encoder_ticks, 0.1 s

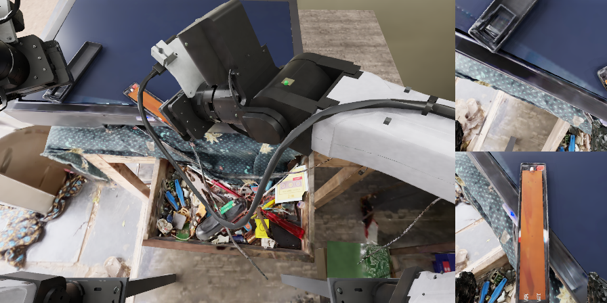R joints 50 101 84 -23 -2 -2, 323 81 218, 47 60 -64, 79 -62 0, 69. L joints -6 83 85 -64 -14 -25, 345 315 246, 48 19 -86, 37 -93 0, 79. Camera 63 -3 554, 44 1 -90, 0 -100 -1
2618,3193,3004,1784,2028,2030,69,1975,2992,3016,1321,1890,1765,79

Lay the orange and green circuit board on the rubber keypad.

2618,3197,3009,1777,2027,2032,70,1975,2992,3016,1321,1890,1765,80
